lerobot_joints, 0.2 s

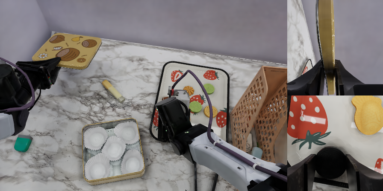R joints 39 114 72 -11 18 23, 382 -36 29, 63 13 -77, 18 -98 -1, 45. L joints 15 94 45 38 15 -88, 471 358 190, 98 1 -20, 20 1 98, 12. Camera 49 -7 752, 53 10 -84, 19 -98 0
{"right_j1.pos": 39.4, "right_j2.pos": 114.2, "right_j3.pos": 71.6, "right_j4.pos": -10.6, "right_j5.pos": 18.3, "right_j6.pos": 23.1, "right_grip.pos": 53, "left_j1.pos": 15.5, "left_j2.pos": 93.9, "left_j3.pos": 44.8, "left_j4.pos": 37.8, "left_j5.pos": 14.7, "left_j6.pos": -88.3, "left_grip.pos": 14}

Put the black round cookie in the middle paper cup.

{"right_j1.pos": 39.4, "right_j2.pos": 110.1, "right_j3.pos": 71.2, "right_j4.pos": -10.4, "right_j5.pos": 19.1, "right_j6.pos": 23.0, "right_grip.pos": 40, "left_j1.pos": 15.5, "left_j2.pos": 93.9, "left_j3.pos": 44.8, "left_j4.pos": 37.8, "left_j5.pos": 14.7, "left_j6.pos": -88.3, "left_grip.pos": 0}
